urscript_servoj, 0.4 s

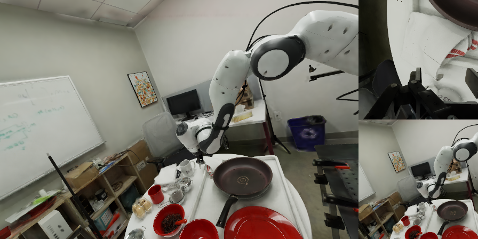R joints 14 47 -15 -91 -37 140 24, 731 -70 158, 18 -54 -82, -11 82 -56, 63. Camera 260 602 626, 62 -76 -21, -77 -53 -35
servoj([0.2377, 0.8217, -0.2546, -1.5878, -0.6503, 2.4472, 0.4262])
rq_move(72)

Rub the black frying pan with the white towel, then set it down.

servoj([0.2631, 0.9080, -0.2866, -1.4797, -0.6769, 2.4266, 0.4574])
rq_move(70)
